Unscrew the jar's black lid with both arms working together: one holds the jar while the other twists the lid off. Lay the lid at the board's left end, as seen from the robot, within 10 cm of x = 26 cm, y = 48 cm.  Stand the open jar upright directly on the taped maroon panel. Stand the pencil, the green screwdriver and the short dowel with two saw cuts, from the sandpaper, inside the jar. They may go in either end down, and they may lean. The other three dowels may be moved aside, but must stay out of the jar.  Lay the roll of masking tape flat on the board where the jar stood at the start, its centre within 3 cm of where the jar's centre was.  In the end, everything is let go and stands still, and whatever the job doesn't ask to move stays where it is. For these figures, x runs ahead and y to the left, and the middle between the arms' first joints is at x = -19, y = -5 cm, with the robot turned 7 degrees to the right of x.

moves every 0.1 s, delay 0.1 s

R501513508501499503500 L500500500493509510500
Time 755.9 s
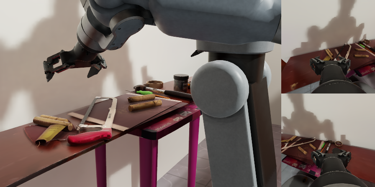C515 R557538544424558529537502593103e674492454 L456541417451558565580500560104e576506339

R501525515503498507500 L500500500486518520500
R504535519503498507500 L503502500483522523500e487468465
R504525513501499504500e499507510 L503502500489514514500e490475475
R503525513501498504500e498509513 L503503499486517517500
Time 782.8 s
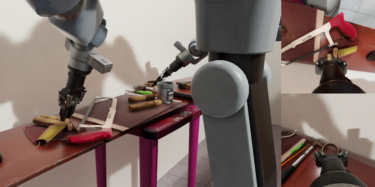C515 R517580591428568514520501598088e642506527 L440580450467593517458502409022e468488350

R500475500 L502456501
R499470502 L502452511502499498490
R499476502 L507463515503497496490
R502482498500502500490 L515477517503495492490
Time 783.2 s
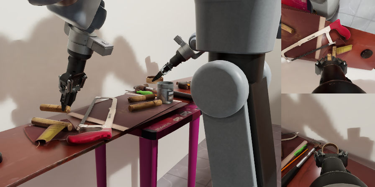C515 R518573590428568514520501598088e644504528 L443568449471595515460502408022e467485350

R504482498501503500490 L520481523504494490490
R506484494501504501490e515487499 L521485523504493489490
R508488493500506501490e516486498 L520486522504492488490
R509494490501506500490 L520486521504492488490e491495513
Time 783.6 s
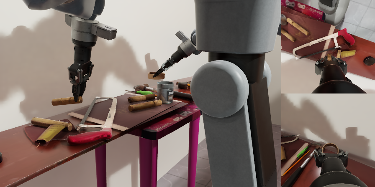C515 R519568589428568517525502597088e648501527 L451563455483597516468510406022e465486353

R509496489501506500490 L519486521504492489490e490492512
R509497488500506500490 L519486521504492489490
R509497489500506501490e513491494 L521487522504492488490
R508496489500506501490e513488497 L520486521504492488490
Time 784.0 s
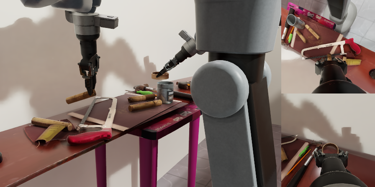C515 R524567585431568525535501594088e654500523 L462559462501598520484520403022e462485358

R510498489500506500490 L520486521504493488490e493494510
R509497489500506500490 L521487521503493488490e492491510
R509497489500506500490e510493494 L519487520503492489490
R508496489500506501490e510489497 L520487521504492489490
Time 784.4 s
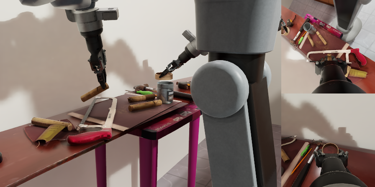C515 R529567581434568532544501590088e659498519 L472556469517595525499525403022e460485361

R509497489500506500490 L521487521504492488490
R509498489500507500490 L523488521504492488490e497499507
R508497489500507501490 L522488521504492488490e497498506
R508497488500506501490e508490498 L521487519503493488490
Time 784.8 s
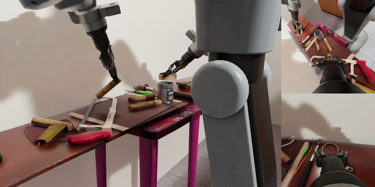C515 R533567577438568538553501585088e662496516 L482552476531590532516528405022e460486363

R509497490500506501490e508487502 L521487520503492488490
R509498490500506500490 L523488521503492488490
R509499488500506500490 L523488520504492488490
R508497489500506500490e505497493 L523487520504492487490
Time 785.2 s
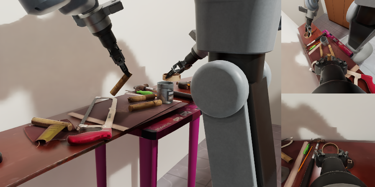C515 R538567574441568544561501579088e665494513 L492548483542582539531528409022e461489365

R508497490500507500490e505496496 L523488519503492487490
R508497489500506501490 L523488520503492488490
R508498488500506501490 L523488519504492488490
R510499489500507500490 L524487519504493488490
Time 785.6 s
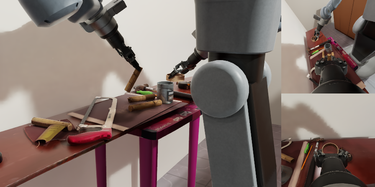C515 R541567570445568549567501574088e667494510 L500545489551572547545524414022e463493365

R508498490500507501490 L525487519503493487490
R508501489500506501490e502502492 L525486520504493487490
R508504490500506500490e502502493 L524487519504492488490
R506508491500505500490 L524487518503492488490
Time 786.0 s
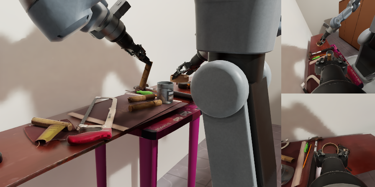C515 R547568566451568555575501566088e669496504 L511541497558558557560518422022e467499365

R504509493500504501490 L523487517503493488490
R503507497 L514491511502496493490
R502509500 L509493509502497496490e509512502
R501511501 L509490511503497495490e510513502
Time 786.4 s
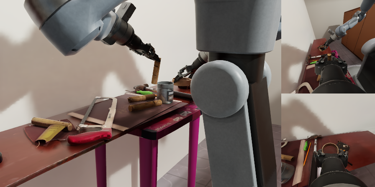C515 R548571563454568557578501562088e669497501 L519538502560549563568511427022e471505365

R500513501 L513491511503496494490
R499511502 L510491510502496495490
R498509502 L509492508502497495490
R498507502 L507492508502498496490
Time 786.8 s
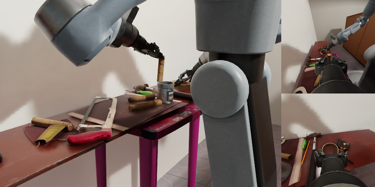C515 R549576563454568557578501562088e668499501 L523537505560543567572507431022e475509366

R498505502 L506493507502498497490
R498504502 L504493507502498498490
R498504502 L504494506501498498490
R498504502 L504493506501498498490
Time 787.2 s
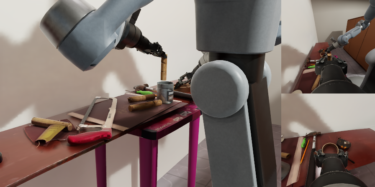C515 R549579563454568557578501562088e667500500 L526536507561539569574504433022e477511366

R499504502 L504493506502499498490
R498502502 L502494505
R498500502501500500514 L500495504
R498499502500500500513 L498496504
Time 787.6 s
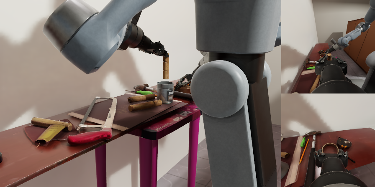C515 R549580563454568557578501562088e667500500 L527535508561537570575503433022e478512366

R499499502500500500511 L498496504
R499498503 L498495504
R499498503 L498495503
R499498503 L499496503
